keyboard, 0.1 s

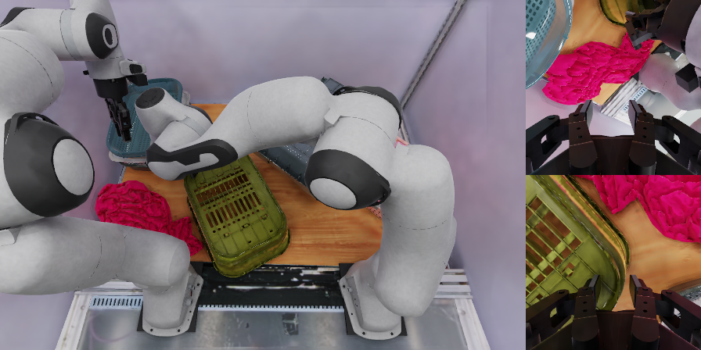R -255 784 470, 1 100 1, -97 0 26, 34. L -398 624 503, -4 88 -47, 63 -34 -69, 42. Camera 953, -1 86 50, 100 1 0

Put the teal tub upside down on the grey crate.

R> x1
